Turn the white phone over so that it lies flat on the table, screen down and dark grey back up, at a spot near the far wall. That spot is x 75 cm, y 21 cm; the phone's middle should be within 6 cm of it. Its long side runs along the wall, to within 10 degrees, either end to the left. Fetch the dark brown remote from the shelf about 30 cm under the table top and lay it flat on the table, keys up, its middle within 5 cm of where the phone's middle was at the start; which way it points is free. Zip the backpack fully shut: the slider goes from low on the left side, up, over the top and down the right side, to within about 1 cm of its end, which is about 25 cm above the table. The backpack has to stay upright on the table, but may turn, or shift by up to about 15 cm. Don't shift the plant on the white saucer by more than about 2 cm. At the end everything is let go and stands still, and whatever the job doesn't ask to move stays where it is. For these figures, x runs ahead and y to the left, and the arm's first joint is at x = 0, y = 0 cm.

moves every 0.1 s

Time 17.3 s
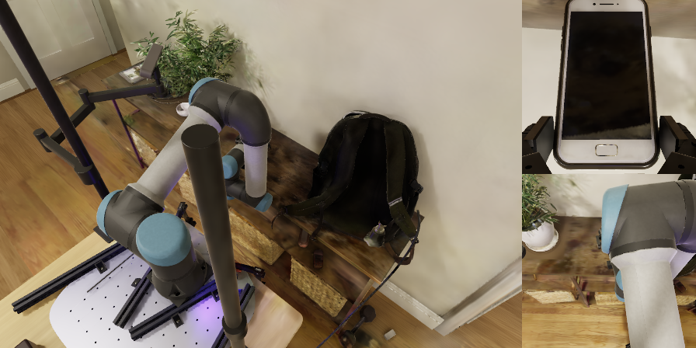C549 R501735508542525587410500543069

R495505486
R496505487499496500490
R496506486499496500490
R497506488499496500490
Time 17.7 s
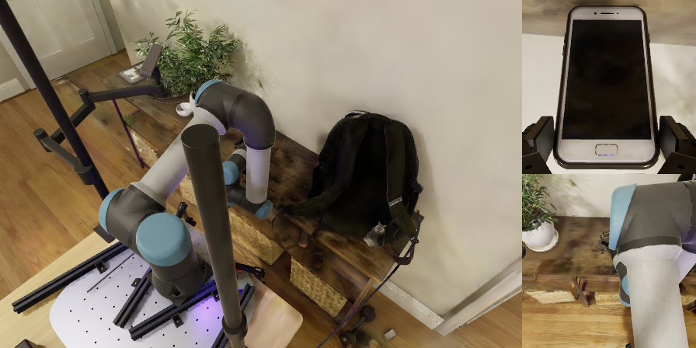C549 R500736504538525589408500539069

R497506487498496501490
R498507486497495501490
R498506488497496501490
R499505488494495502490
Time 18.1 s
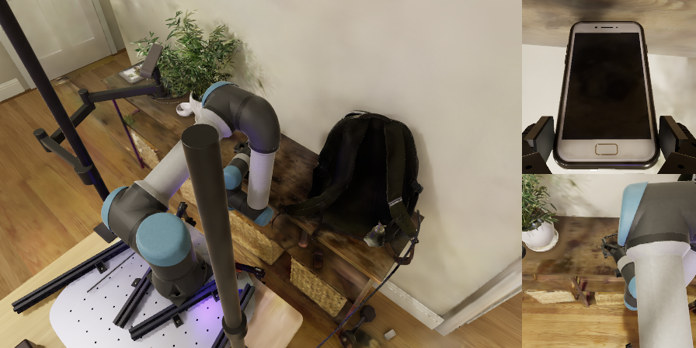C549 R498738499533528590406500534069

R499506487491494503490
R499505489493495503490
R501504490493495502490
R502505490491494502490
